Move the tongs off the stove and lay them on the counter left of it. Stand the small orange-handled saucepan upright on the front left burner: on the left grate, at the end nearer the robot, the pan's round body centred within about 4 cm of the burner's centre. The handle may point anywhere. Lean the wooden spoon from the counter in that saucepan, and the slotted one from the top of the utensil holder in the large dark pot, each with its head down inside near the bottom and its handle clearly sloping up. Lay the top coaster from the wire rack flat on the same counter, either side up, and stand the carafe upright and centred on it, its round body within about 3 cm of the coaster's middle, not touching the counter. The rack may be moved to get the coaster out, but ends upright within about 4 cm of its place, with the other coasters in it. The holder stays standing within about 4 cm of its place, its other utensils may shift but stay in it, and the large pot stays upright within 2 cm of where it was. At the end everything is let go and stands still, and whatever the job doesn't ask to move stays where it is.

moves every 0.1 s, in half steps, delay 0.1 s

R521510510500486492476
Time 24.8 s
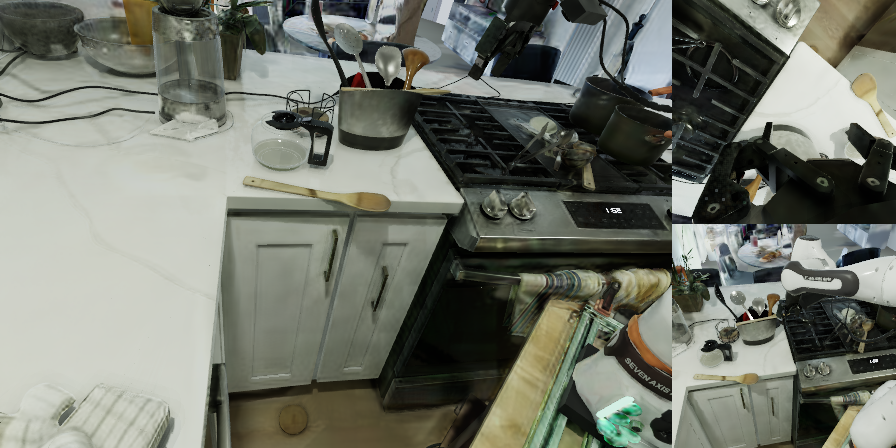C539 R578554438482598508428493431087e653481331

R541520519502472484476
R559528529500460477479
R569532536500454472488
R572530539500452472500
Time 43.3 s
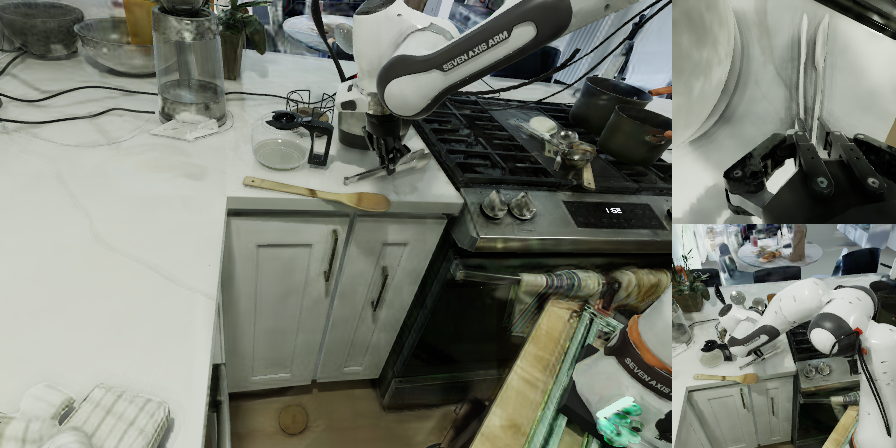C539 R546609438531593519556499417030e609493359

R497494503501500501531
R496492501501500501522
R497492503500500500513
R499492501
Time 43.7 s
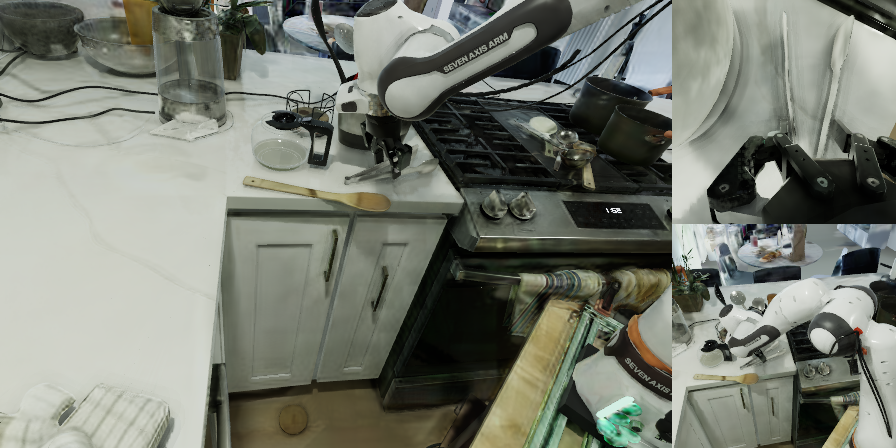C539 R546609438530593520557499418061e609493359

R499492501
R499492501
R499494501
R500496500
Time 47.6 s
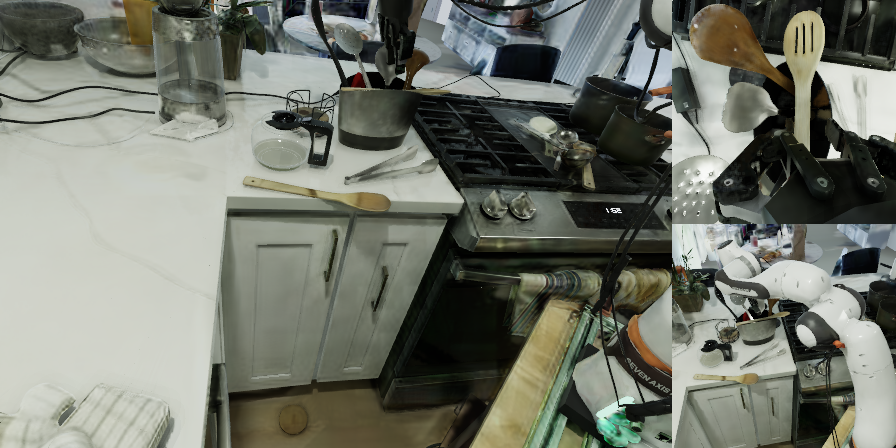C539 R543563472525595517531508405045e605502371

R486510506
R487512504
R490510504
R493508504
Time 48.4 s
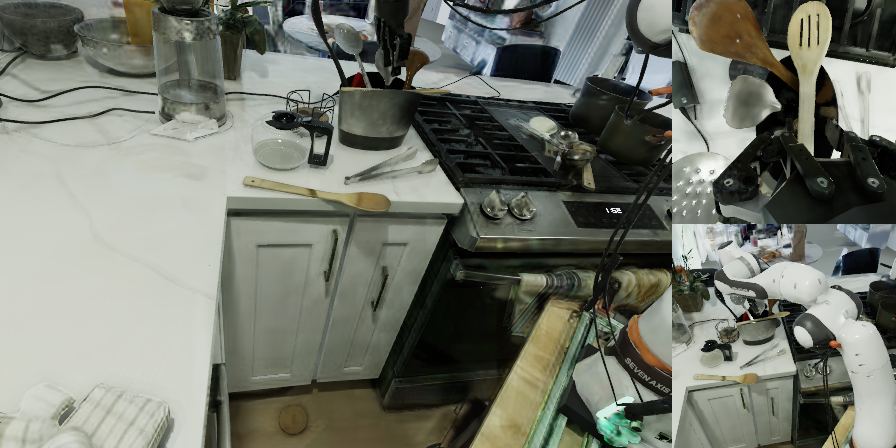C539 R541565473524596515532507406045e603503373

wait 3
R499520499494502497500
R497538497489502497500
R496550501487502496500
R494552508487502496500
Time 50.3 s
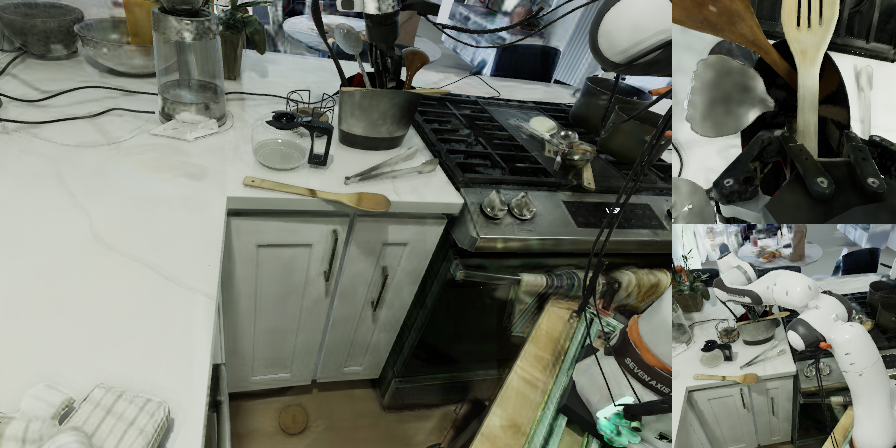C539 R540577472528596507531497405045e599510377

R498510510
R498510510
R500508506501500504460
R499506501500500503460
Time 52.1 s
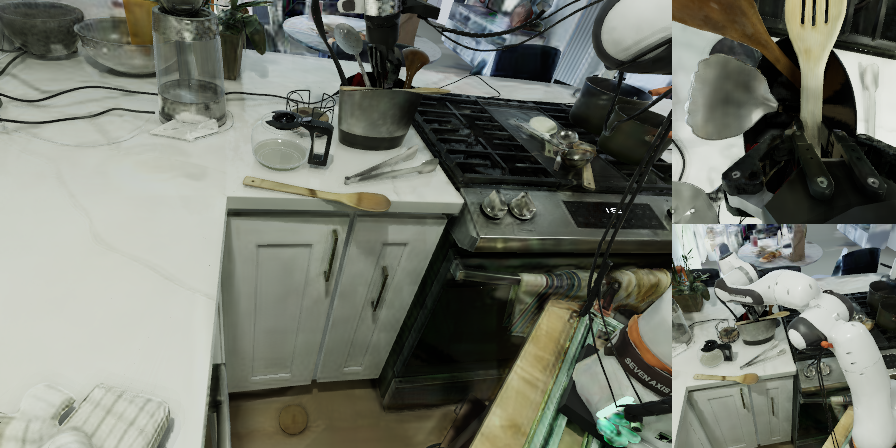C539 R540578473526596507531499405025e600509377

hold
R506462503
R511424503
R538414502504504501490
R562416501507508504490
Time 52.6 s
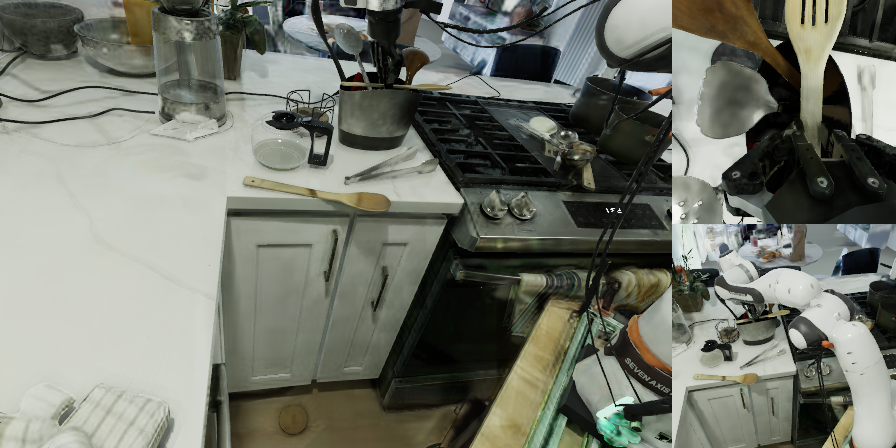C539 R541572473525597508530500405025e602507376

R585432498511510506490
R576458495508508503490
R579472498510508504490
R582478504511510506490
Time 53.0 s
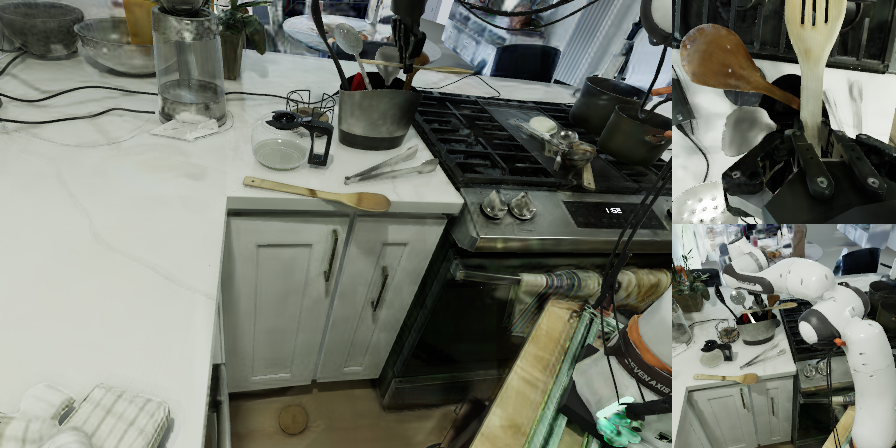C539 R551562474522597511526505404025e609499371

R589478511514510506490
R575482508513508504490
R575480516511510506490
R576478526513510507490
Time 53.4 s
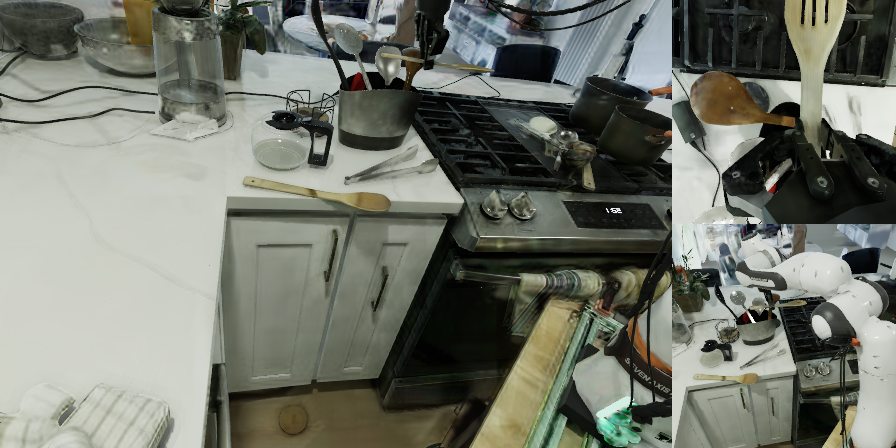C539 R562559476519597515521511403025e617493366

R582474540515512507490
R568478535514510506490
R566478539514510506490
R565478546514510506490
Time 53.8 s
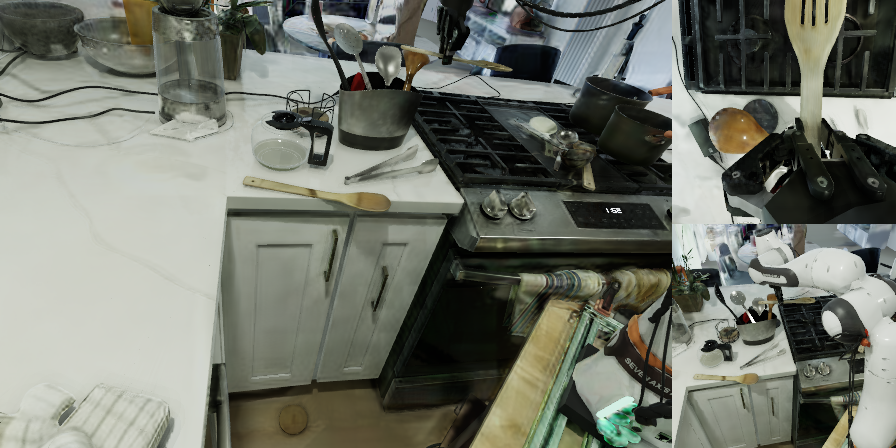C539 R573556481515597520515517403025e622490364

R572474556514512506490
R559478549513510504490
R562478552511508506490
R562476554513508507490
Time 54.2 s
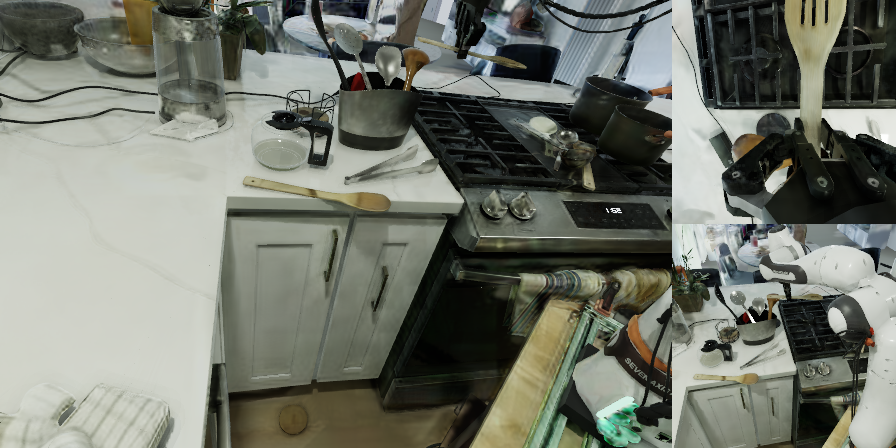C539 R582553487513596525509523403025e626488363

R569474559514508509490
R556478549511506506490
R557478547510506507490
R559476552511506509490
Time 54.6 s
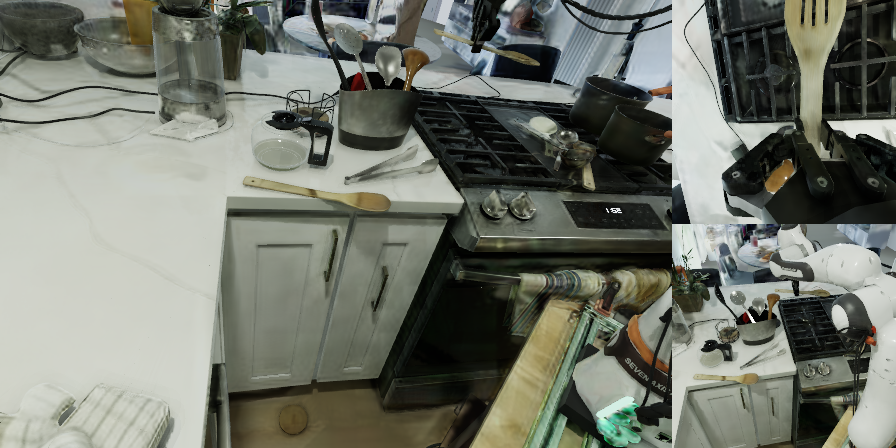C539 R592550494512595530503530405025e628488363

R566474559513506510490
R553480549508504509490
R556480549508504509490
R557480550510504510490
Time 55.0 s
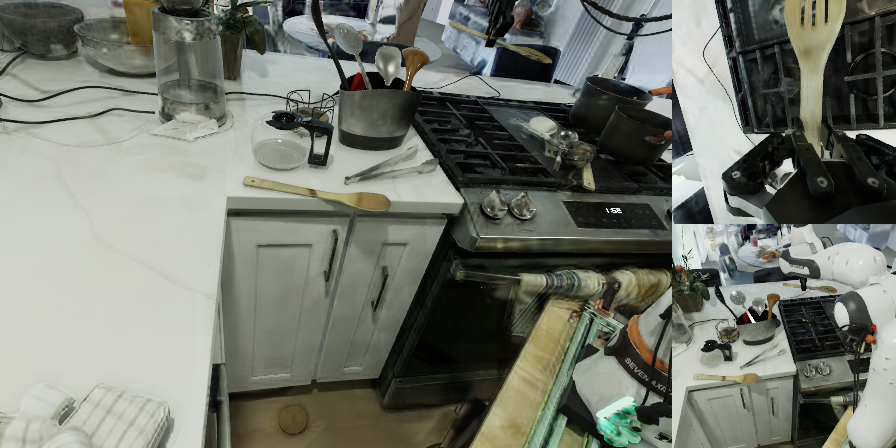C539 R602547501510593534496535406025e631488363

R566478559513504510490
R556482549508502509490
R560484550510502507490
R562486554511504509490
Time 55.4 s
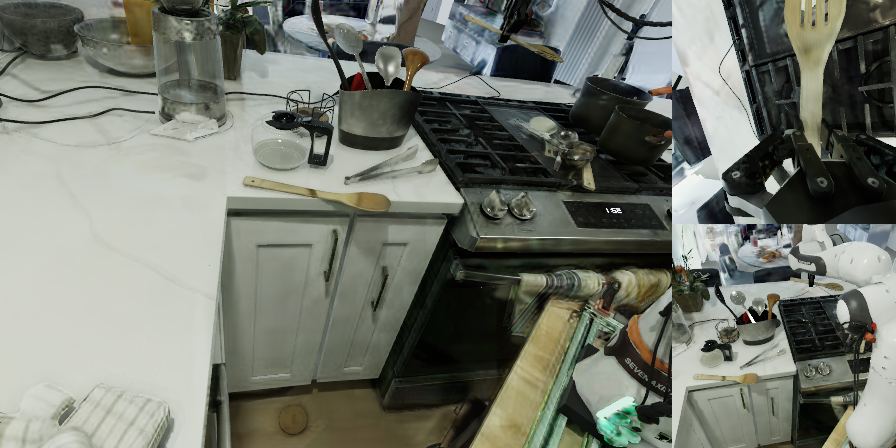C539 R612545507508592539491540409025e633488364

R569486562513506510490
R556490551510504507490
R560490556511504506490
R562492560513504507490
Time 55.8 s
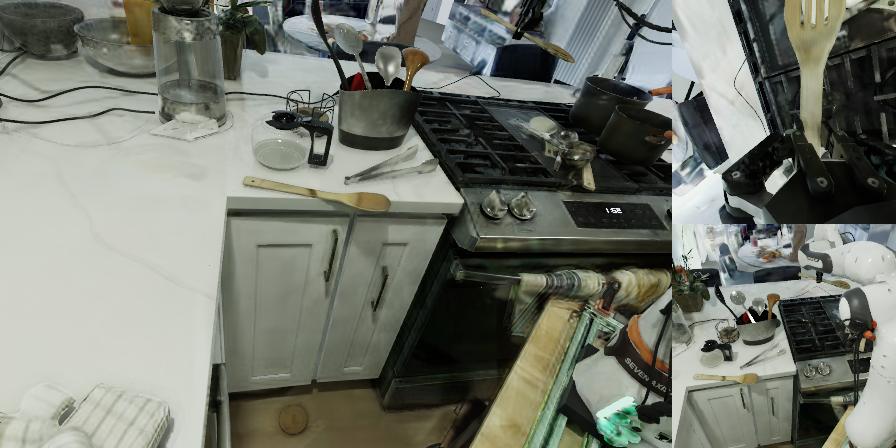C539 R622542512506590544484544412025e635488365

R571492564513504507490
R560496556511502506490
R564494557511504506490
R566494561513504504490
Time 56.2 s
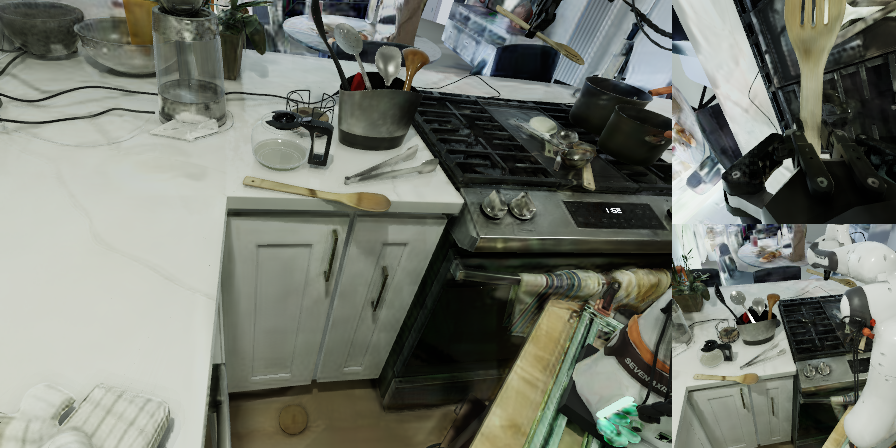C539 R633541518503587549477548416025e636488367

R576492566514506506490
R562494560511504503490
R564494560511504503490
R567492563513504504490
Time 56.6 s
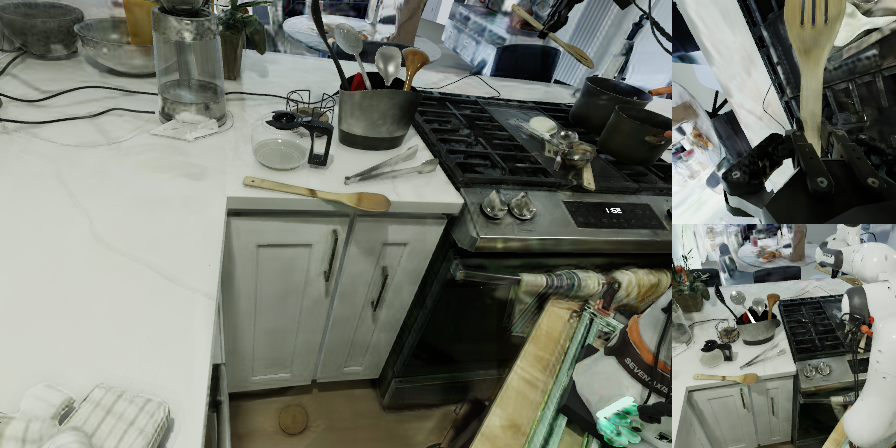C539 R643541522502585553471551419025e638489369

R576492569514504506490
R566492561511502503490
R569494564513504502490
R569492567513504502490
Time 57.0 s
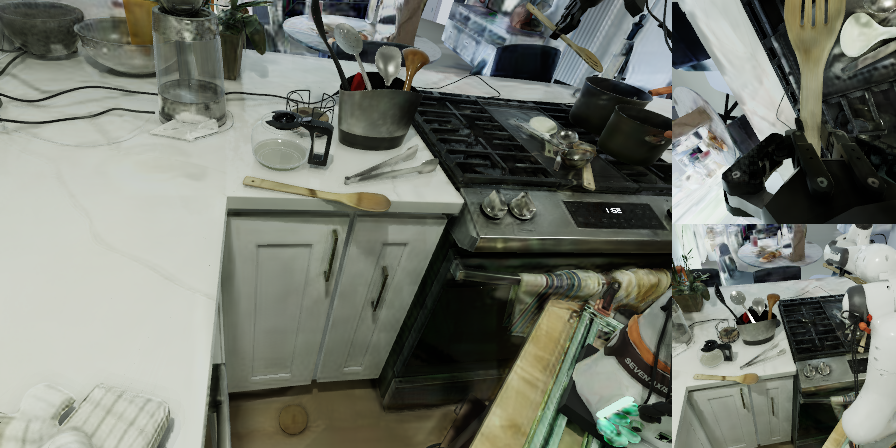C539 R655541528501582558464554424025e640491373

R577494570514504503490
R563494564513502502490
R567494566513502502490
R567494569513504502490
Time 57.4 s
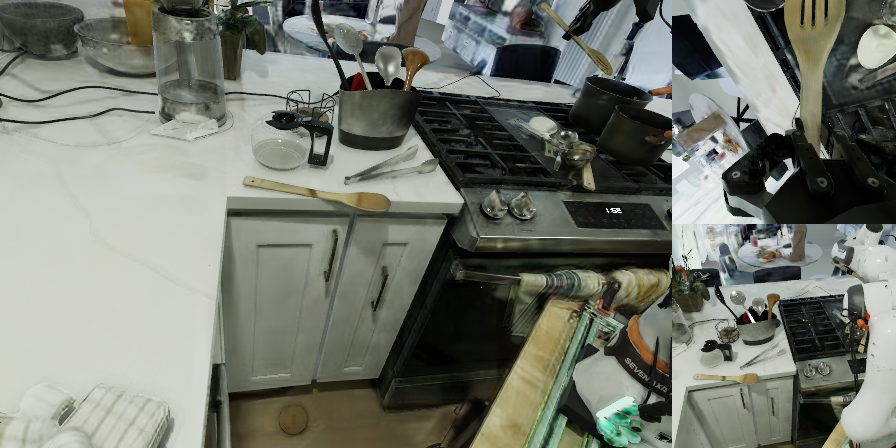C539 R665541532501579561459556428025e641493376

R576494571514504503490
R560496564513502502490
R564496566513502502490
R564496569514502503490
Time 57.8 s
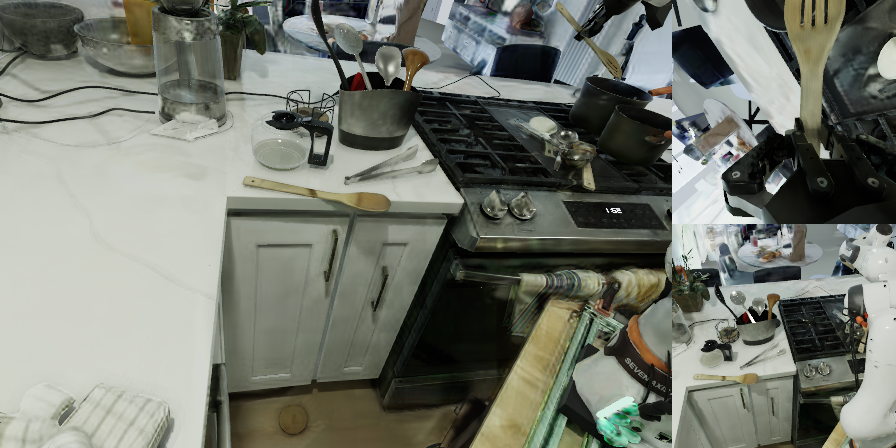C539 R677541536502576565453558434025e644496381

R570494571516502504490
R562496566513502502490
R556496563511500500490
R545496560511500500490
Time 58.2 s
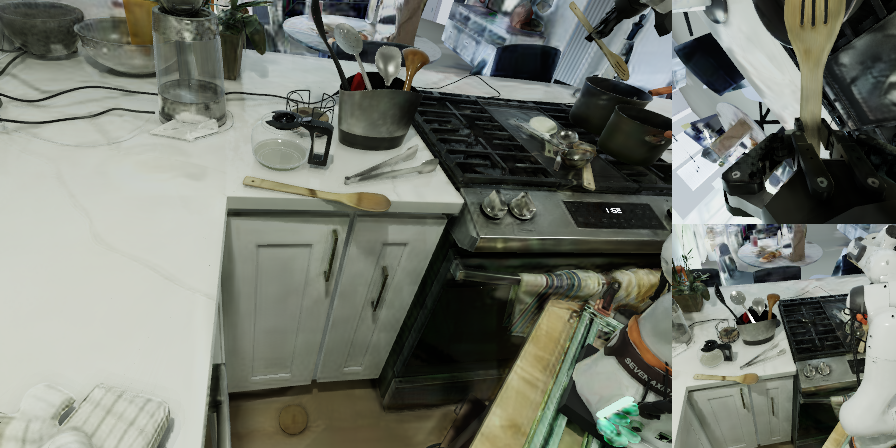C539 R688541542502572569447560439025e647499386

R535496558511498500490
R531496554510498499490
R525496551509496497490
R519496545509496497490
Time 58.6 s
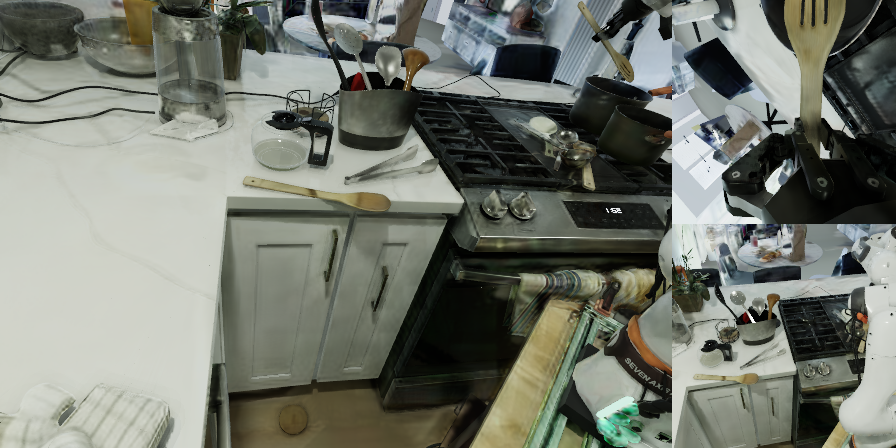C539 R694541545503570571444560443025e650502389

R515498544509494497490
R512498541506494497490
R512498541506494497490
R512498538506494497490
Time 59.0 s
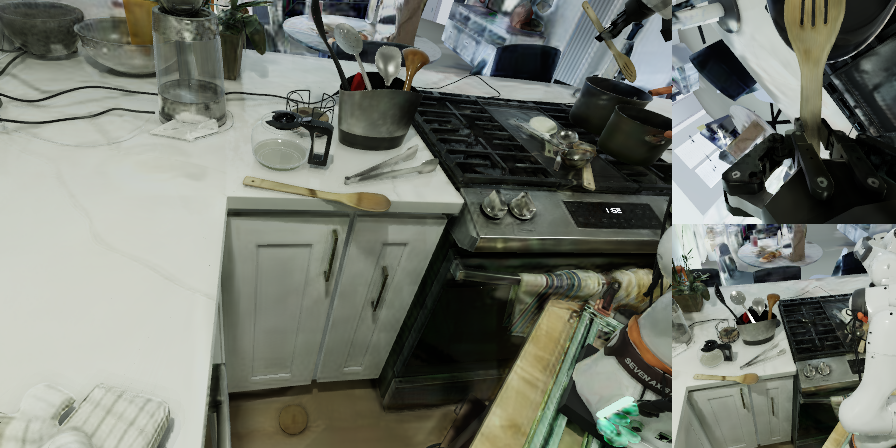C539 R697540546503569572443561444024e651504390

R507500535506494497490
R501500533504494496490
R495500530504492496490
R493500530504492496490
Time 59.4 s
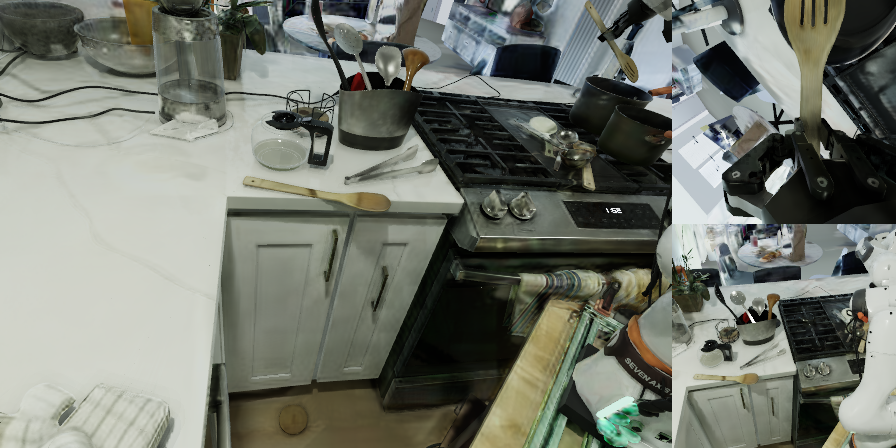C539 R699540547504568573443561445024e652505392

R493500530504492496490
R494500528504492496490
R495498527503494497490
R497494520503496497490
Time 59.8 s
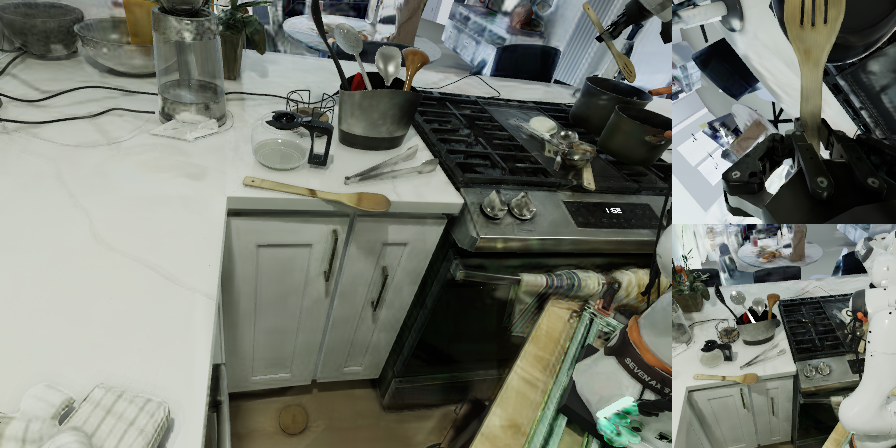C539 R698542550503568574445562445024e652507393

R497488511
R497488506
R497490500
R499496496
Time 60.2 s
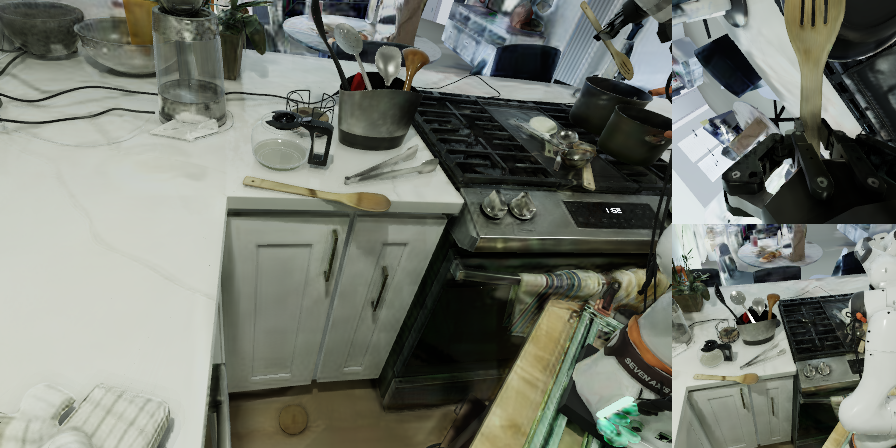C539 R698540552503566575446564445024e652508395

R497502494
R497504494
R497504494
R497502494
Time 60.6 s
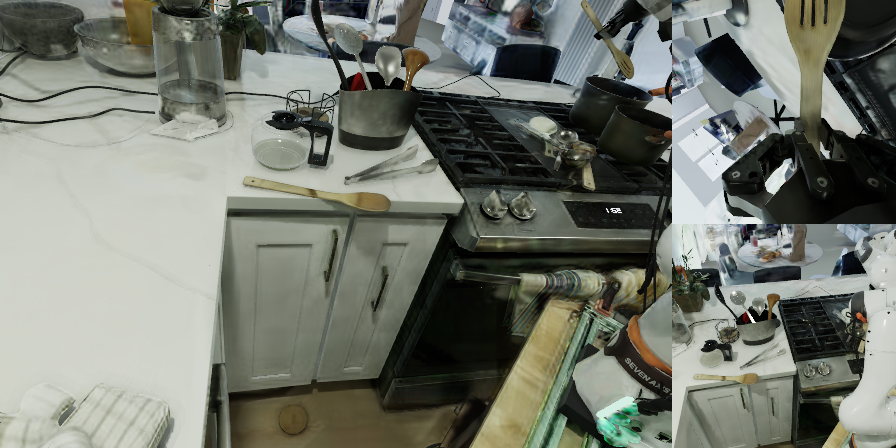C539 R698540551502567574446563445024e653508394

R499502496
R499500496
R500500494
R500500494
R500500494
R499500496
R499500496
R499500496
R499500496
R499500496
R518522490501496513490
R537542486500492525490
R540544486501492524490
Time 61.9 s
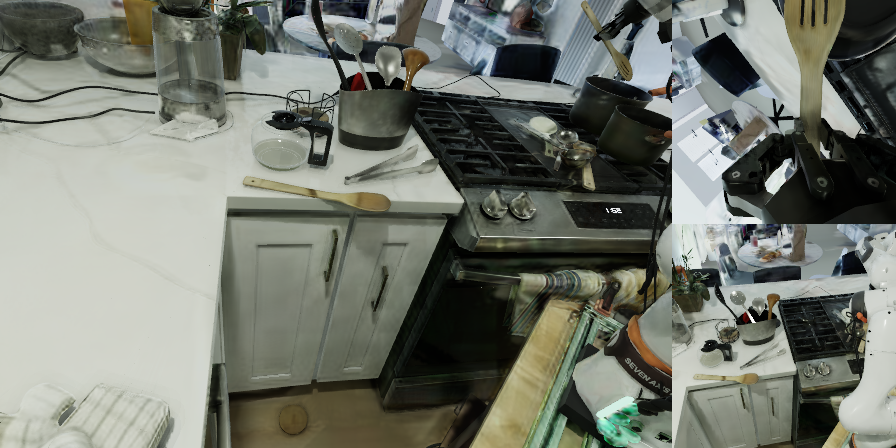C539 R698543550498567574443560444024e654508394

R554550486503490528490
R554556492504488533490
R540550500503490525490
R547558505504490524490
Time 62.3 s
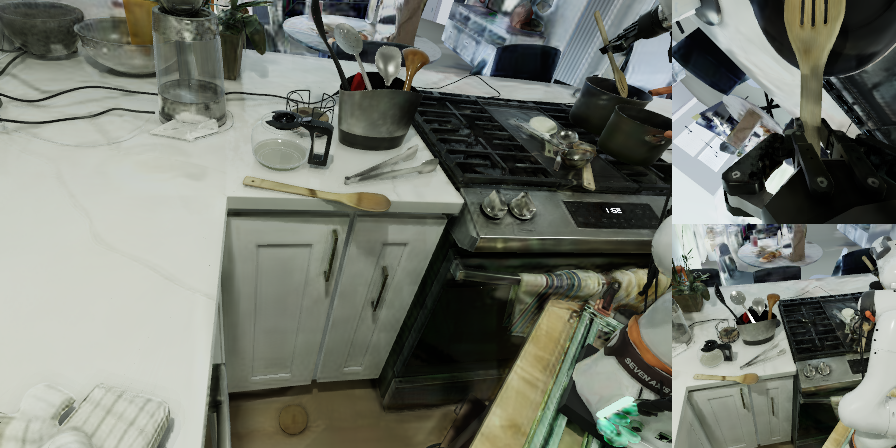C539 R706550546483566573436550441024e661509393

R544558510505492523490
R535548516505492520490
R537548517506496511490
R532542519504498504490
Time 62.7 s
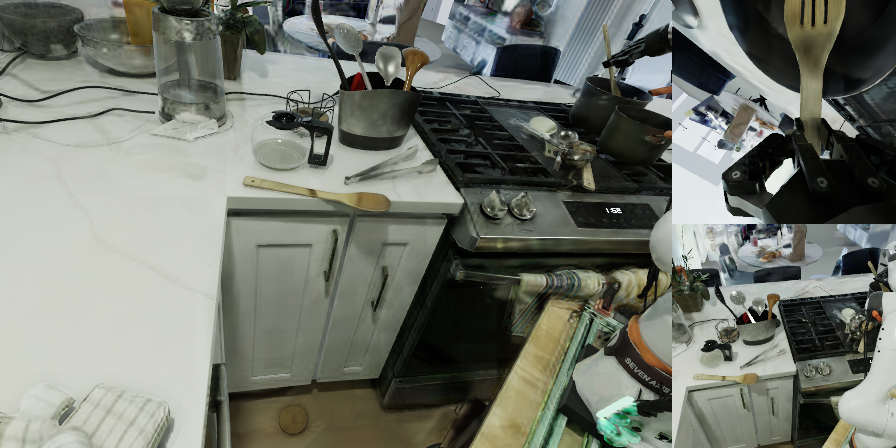C539 R711558544474563573433543439024e667512394

R525540520
R518528519
R518524519
R521522519
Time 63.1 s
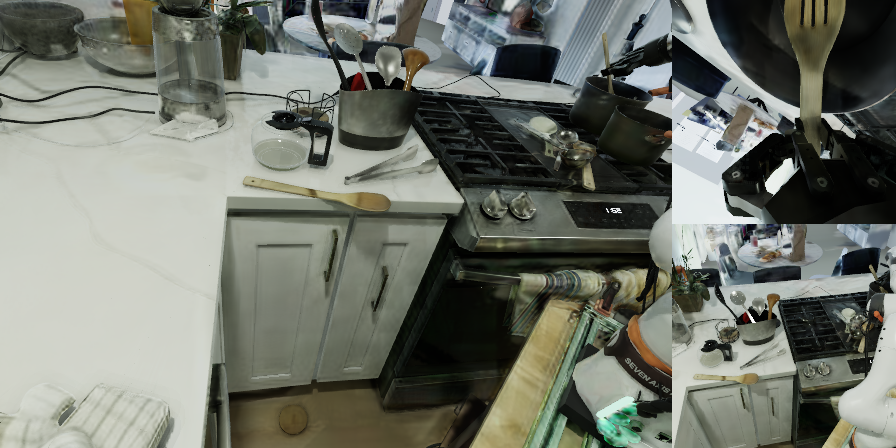C539 R712563544472563573433542438024e669514395

R522524517
R525526517
R525528517
R527528516
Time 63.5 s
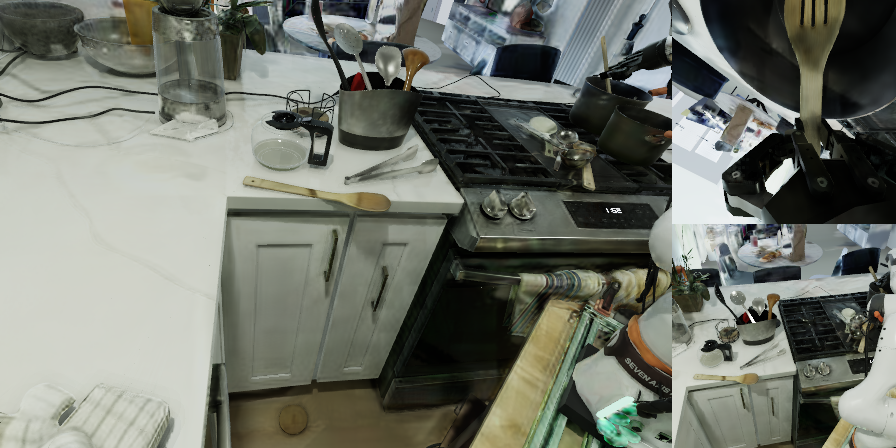C539 R712565544472563572433542438024e669515396

R524524516
R522518517
R520512517
R520508517
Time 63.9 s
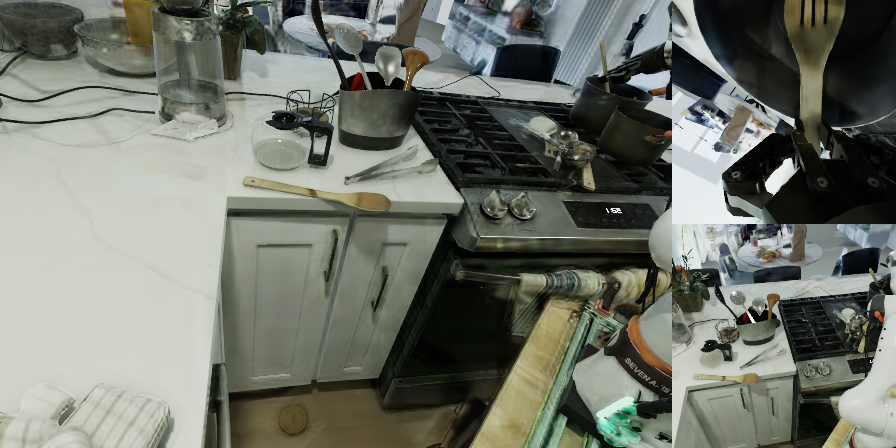C539 R713567544472563572434541438024e670516396

R520508517
R520508517
R520508517
R514506514504502499514
R510502510503500500514
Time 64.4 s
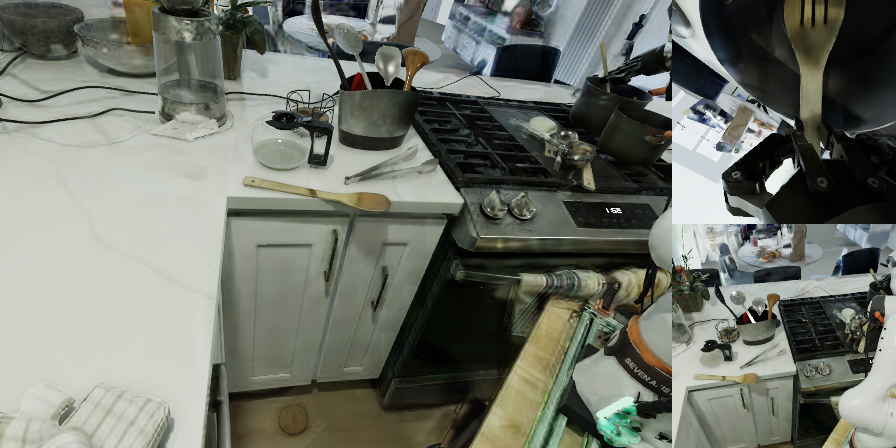C539 R715568545473562574433543439024e671517397

R503500506501500499514
R500498503500500500506
hold
hold
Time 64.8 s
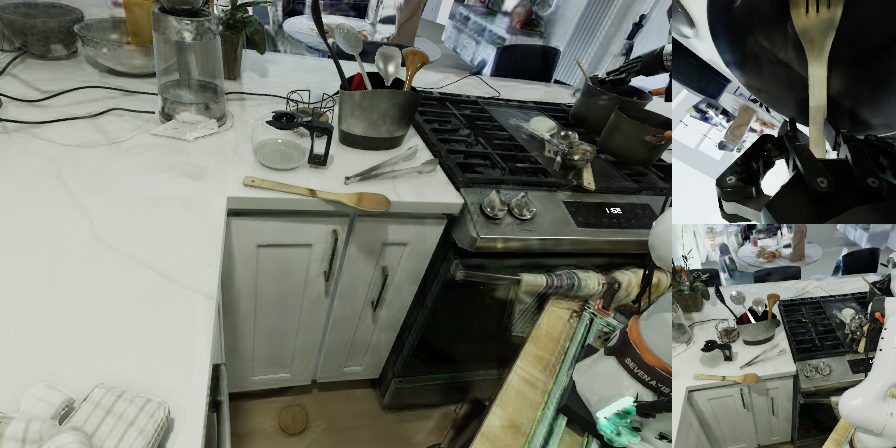C539 R716568546473561574434544440038e671519397

R499502496
R499502496
R499502496
R499502496
R499502496
R499502496
R499502496
R499502496
R499502496
R499502496
R499502496
R499502496
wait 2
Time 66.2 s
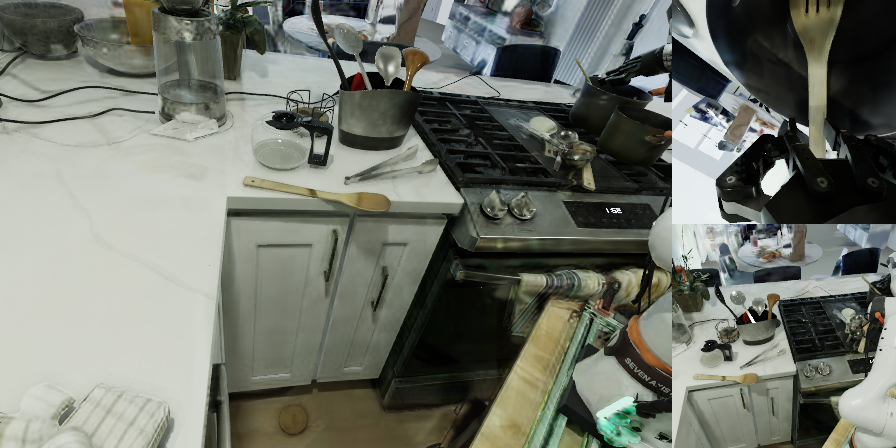C539 R715568546473561574433544439038e671519397

hold
hold
hold
hold
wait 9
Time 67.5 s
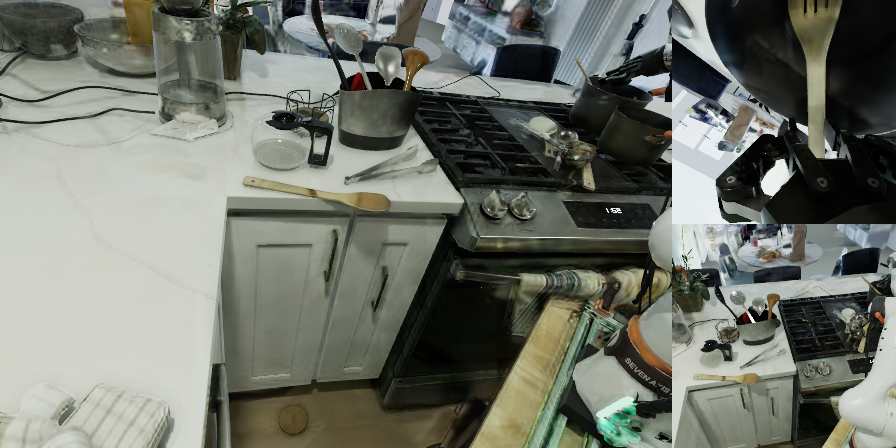C539 R715568546473562574433543439038e671517396

R506472475
R516442448
R512434421489506497507
R504438404479510496507
R495460424482508496505
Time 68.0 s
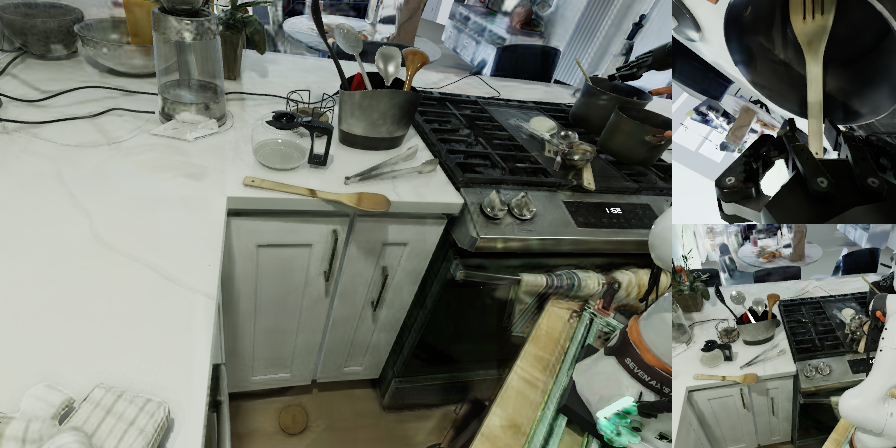C539 R719559537476566571432541439045e669510392

R478482423473514495500
R471500419466518494500
R475508438472516494500
R472504432469516494500
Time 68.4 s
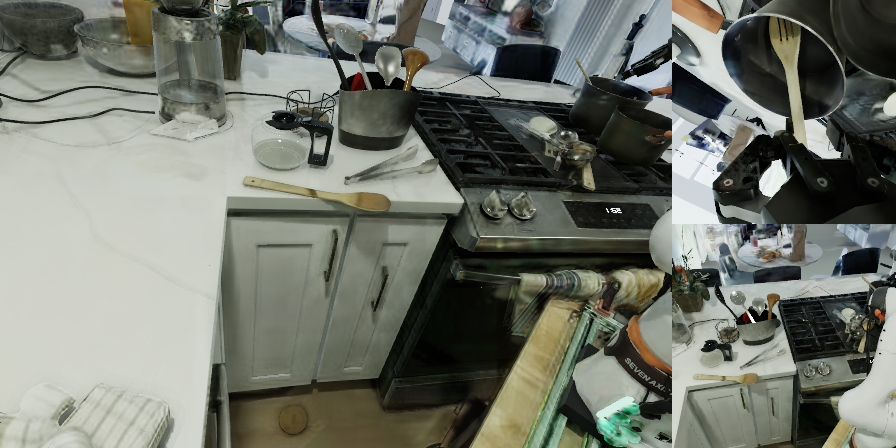C539 R716558527482576563429534439045e664503386

R475502423465520493500
R484502440472516494500
R479500436470518493500
R477504428466520491500
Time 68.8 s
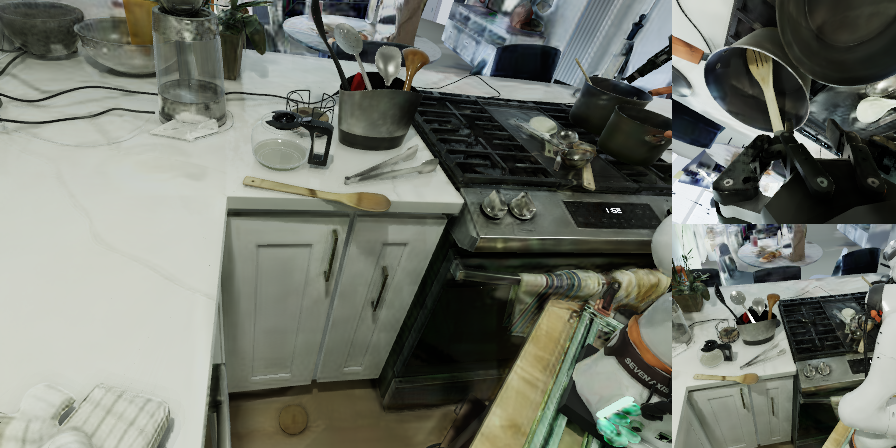C539 R714558516490586551424526440045e659497381

R475510418459522490500
R473510415458524491500
R475510421459522490500
R479512433465520490500
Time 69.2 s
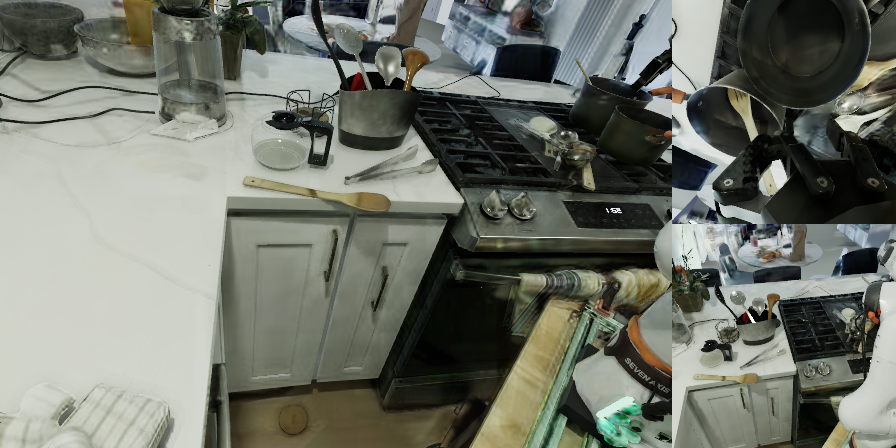C539 R711561502498596529418516444045e655494377

R485512448472518491500
R489506474482512493500
R492506483487508493500
R493504487489506494500
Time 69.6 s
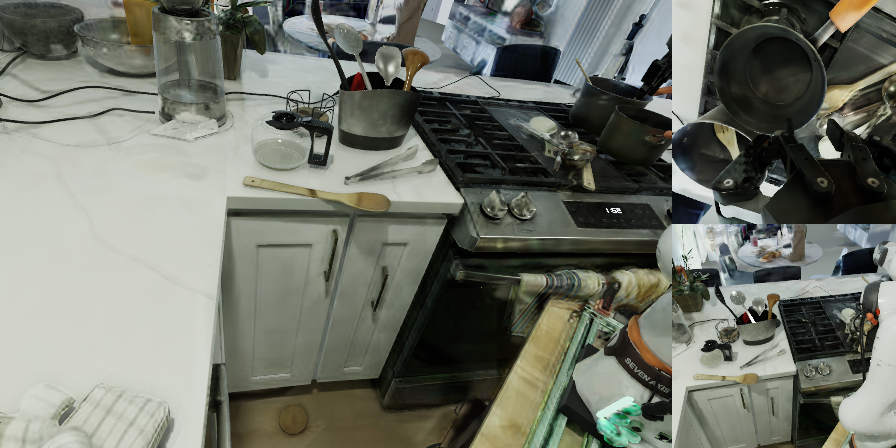C539 R709563493503599516414510449045e653493376

R492502489489506494500
R490500493490506493500
R492498497492504494500
R490498498493504493500
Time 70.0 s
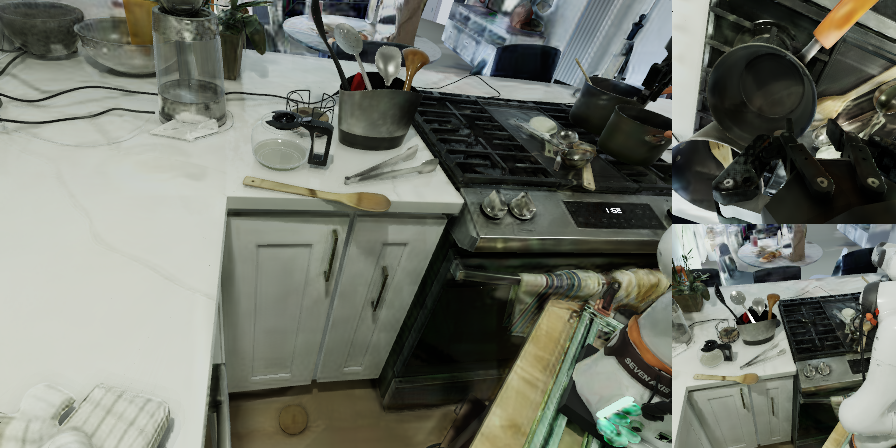C539 R709565489505600508413508452045e652493376

R492498500494504494500
R493498501494504494500
R491496506496502496500
R493494513
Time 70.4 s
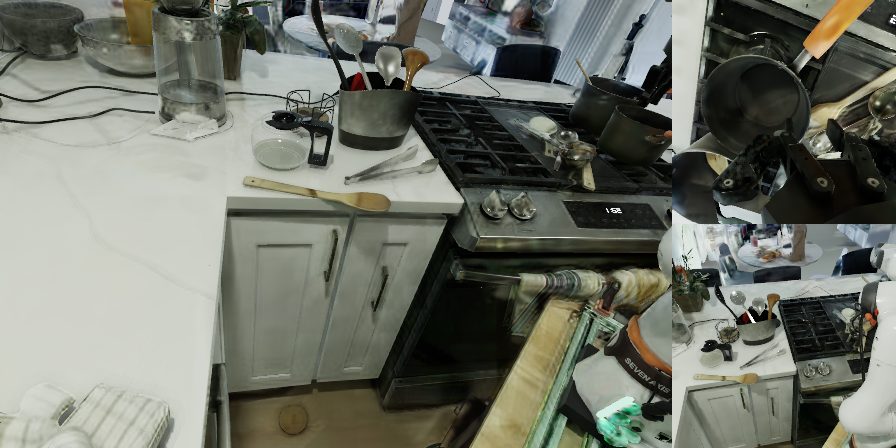C539 R709566486506600503411507454045e652493376

R494492517
R494492520
R496490521503498494500
R496490521503496494500
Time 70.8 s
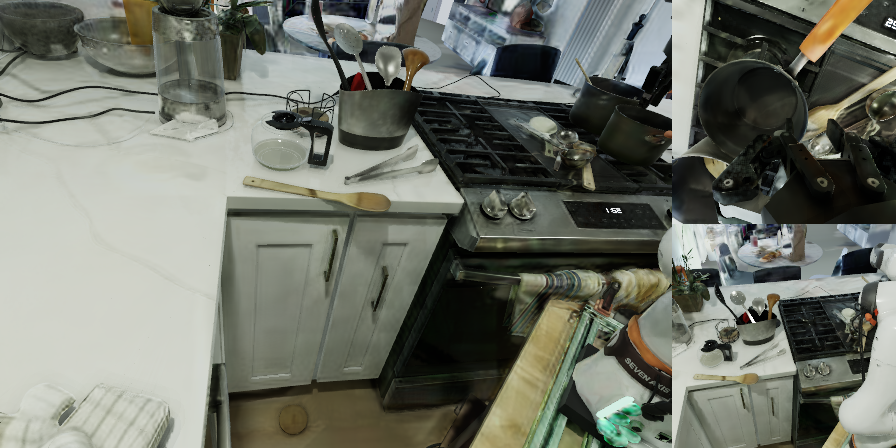C539 R708566485506600502411506455045e652493376

R496490521
R500492520
R504496516
R507500510
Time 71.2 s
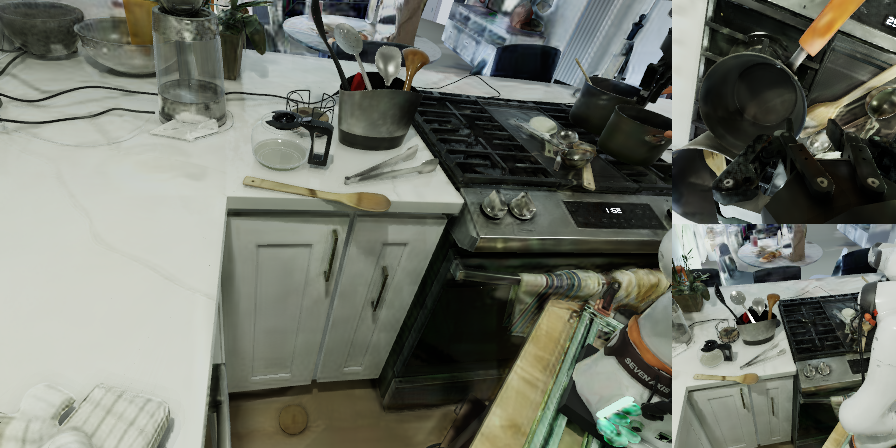C539 R707564487507600503412508453045e651493376

R507504507
R506506506
R506506506
R504506504
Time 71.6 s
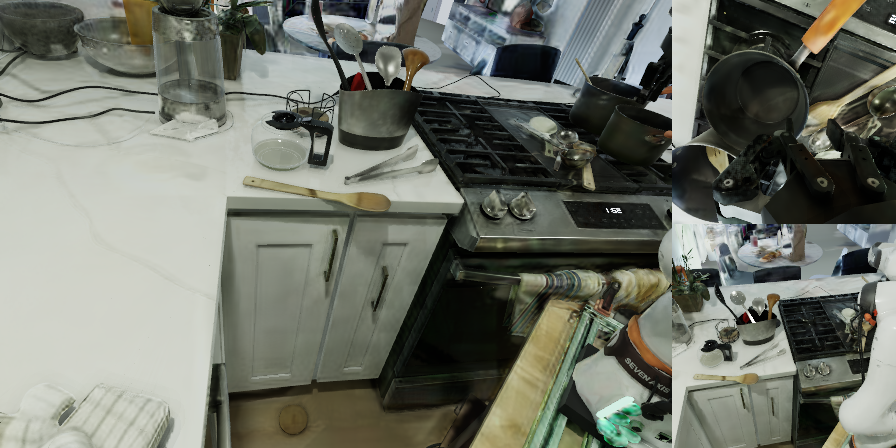C539 R707564488508600504412509453045e651493376

R503504503
hold
hold
hold
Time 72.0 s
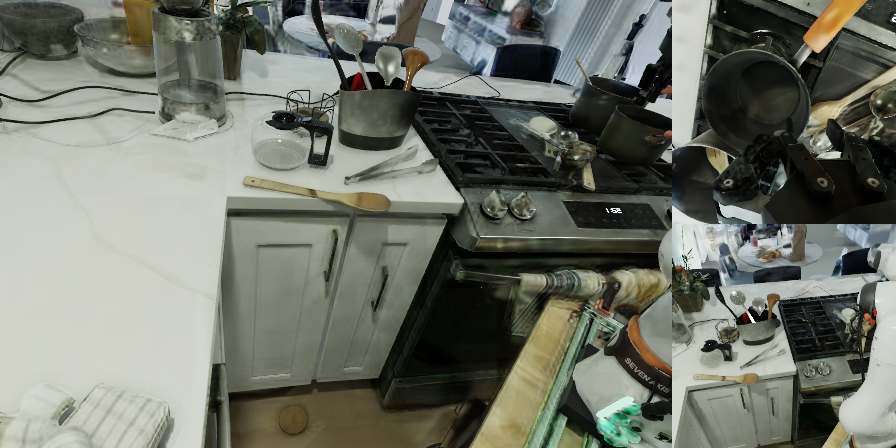C539 R708565488508600504412509453045e651493376

hold
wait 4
R497530497499502501500
R497552494
R497560494
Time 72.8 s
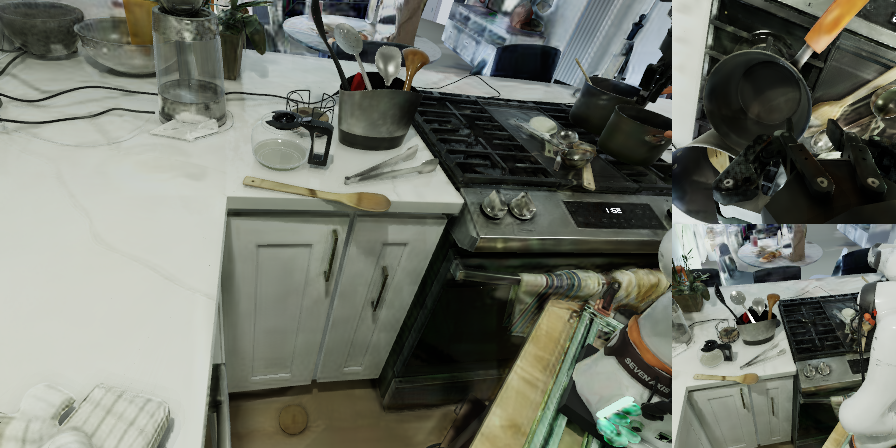C539 R708567488508600503412509454045e651493377

R496564493501504501500
R493556493
R489548494
R486532494
